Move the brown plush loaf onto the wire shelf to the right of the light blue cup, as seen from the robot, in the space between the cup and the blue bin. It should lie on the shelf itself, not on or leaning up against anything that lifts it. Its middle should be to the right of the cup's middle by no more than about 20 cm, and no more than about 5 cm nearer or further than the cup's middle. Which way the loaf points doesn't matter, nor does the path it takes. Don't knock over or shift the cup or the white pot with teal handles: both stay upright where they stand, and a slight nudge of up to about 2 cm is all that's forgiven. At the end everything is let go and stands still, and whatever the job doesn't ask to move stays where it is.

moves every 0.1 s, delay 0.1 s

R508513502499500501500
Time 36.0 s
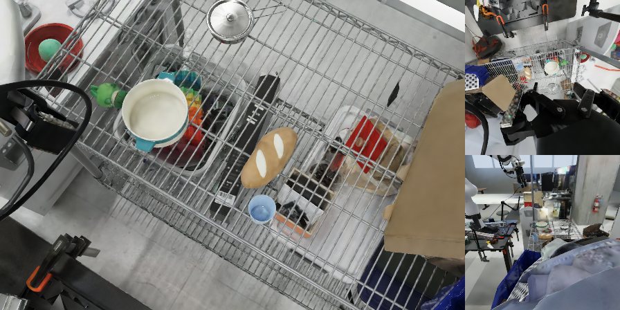C574 R453631302515597519423500564089e404550176

R516525503
R524536505498500502500
R522530505
R526531506498498501500
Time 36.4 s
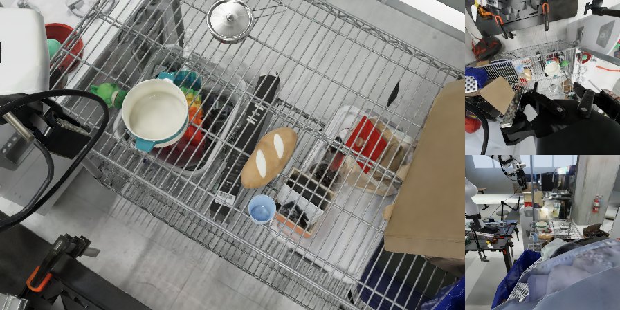C574 R455637302514597518424499565089e406550179

R528531507498498500500
R532534507497498500500
R526526505
R527526507498498501500
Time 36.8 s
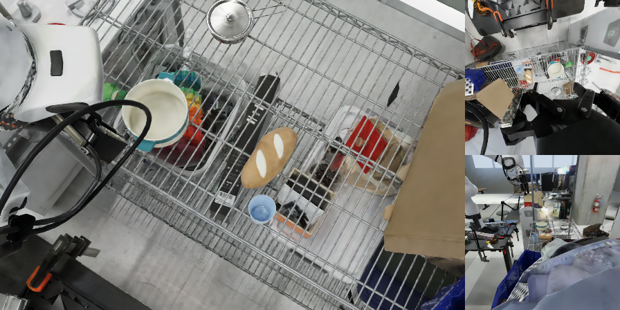C574 R463648303512598515424499565089e411550186

R530526508498498501500
R535529510498497501500
R529522509
R530525511
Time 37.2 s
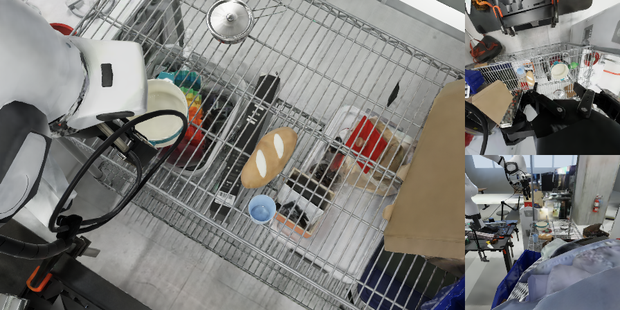C574 R470657304510599513423499564089e417551193

R532526512498498500500
R536530512497498501500
R530523510498498501500
R532524511498498501500
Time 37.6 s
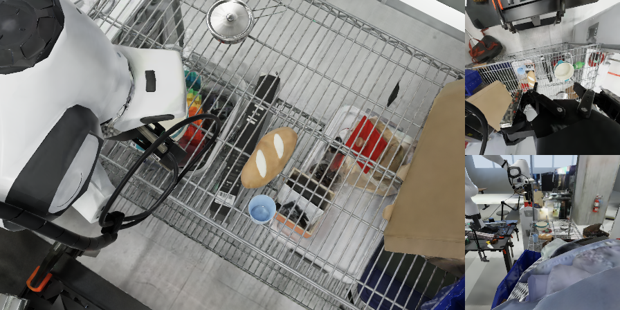C574 R476664305508599511423499564089e422552199

R534526512498498501500
R537529512498498501500
R531523511
R532525512498497500500
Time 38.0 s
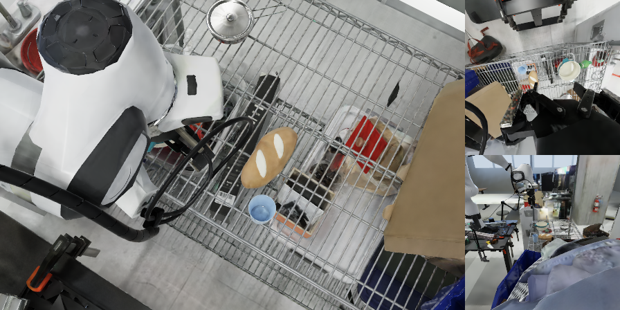C574 R484672307506599509423499564089e428555206

R534527512498497500500
R537530513498497501500
R531524511
R533526511498498500500
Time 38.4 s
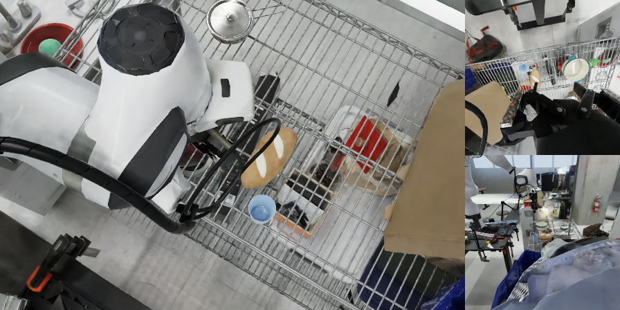C574 R491680308505600507423499563089e435559213

R534528512498498500500
R537531512498498501500
R531525511
R532527511498498501500
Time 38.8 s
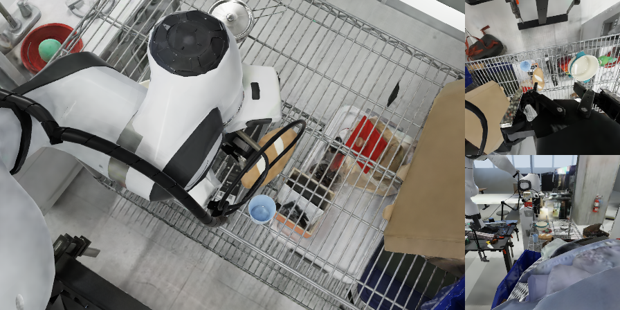C574 R500690310503600504423500563089e442565220

R533529511498498501500
R536533512497497501500
R530526509498497501500
R530529509497498501500
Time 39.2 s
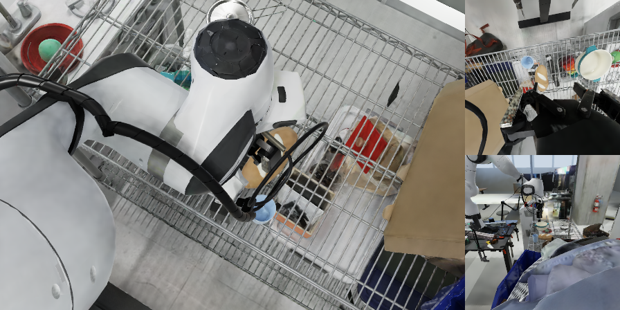C574 R507699312502600503422500563089e449571225

R530531508497498501500
R531533508497498501500
R526528507497498501500
R522527506497498501500
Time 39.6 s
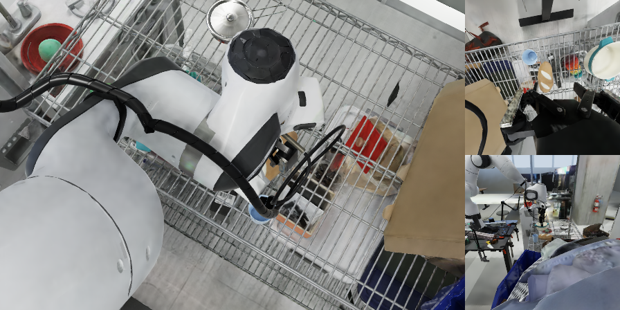C574 R513706314501600502422500563089e453578229

R518523505498498501500
R515520504498498501500
R513517503
R512515503
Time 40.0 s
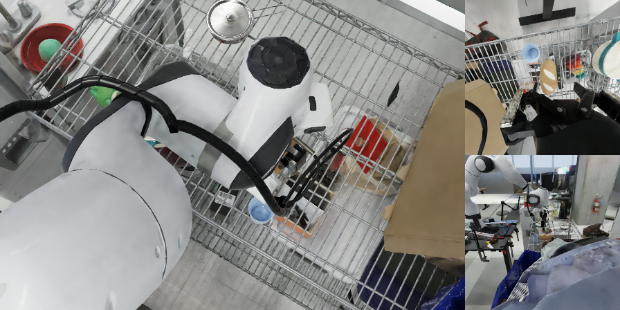C574 R517714315500600501422500563089e457584233

R511512502
R511510502
R511509502
R511509502
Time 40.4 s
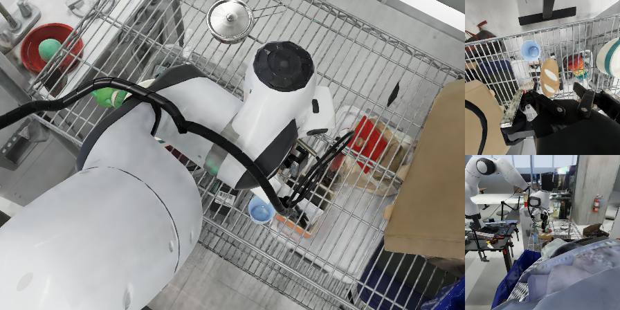C574 R518718315499600500422499563089e459588234

R511509501
R509507501
R509504501
R508502501
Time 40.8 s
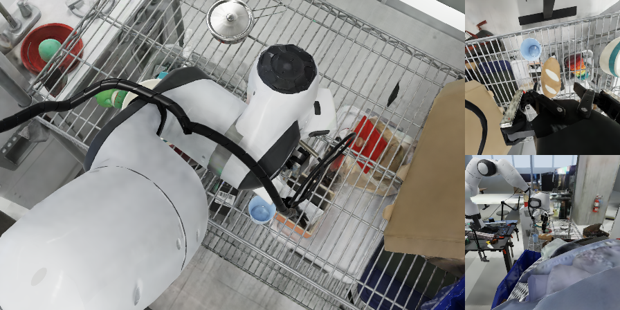C574 R519720315499600500422499563089e460589235

R508500501
R507500501
R507500501
R506501500
